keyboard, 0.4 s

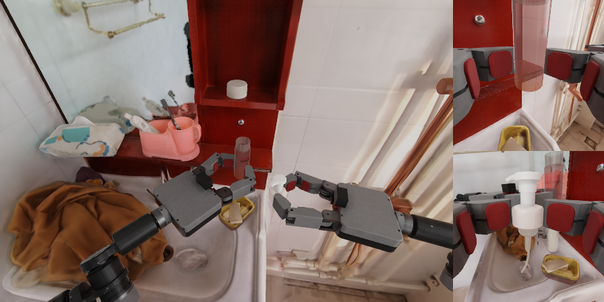R 123 428 368, -93 4 36, 36 12 92, 12. L 58 431 475, 74 0 67, 67 3 -74, 11. Base. Camera 475, 0 63 78, 100 0 0

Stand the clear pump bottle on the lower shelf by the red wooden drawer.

R> a4 f11 w2 k1 e2 x12 L> d10 r7 w18 q2 x11
